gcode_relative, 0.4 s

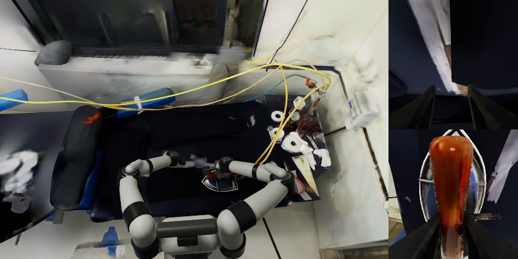R 339 -185 126, -5 -2 -100, 100 7 -5, 32. L 454 145 65, 4 33 -94, -99 11 -1, 44. Camera -97 -33 1386, 51 -1 -86, -7 -100 -2

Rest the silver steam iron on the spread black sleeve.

T1 G91 G1 X-9.7 Y31.2 Z-1.8 A0.1 B0.1 C4.4 S0.0
T2 G91 G1 X0.0 Y0.0 Z0.0 A0.0 B0.0 C0.0 S44.2
